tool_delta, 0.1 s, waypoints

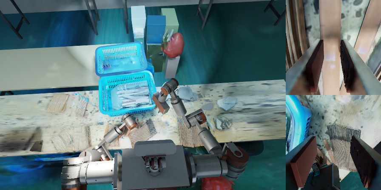R 99 1152 542, -9 100 2, 52 7 -85, 38. L -113 1374 497, 8 99 15, 89 0 -46, 18. Camera 1402, -1 86 51, 100 2 0

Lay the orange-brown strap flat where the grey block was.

R501500500500500500498 L501502481500501499495
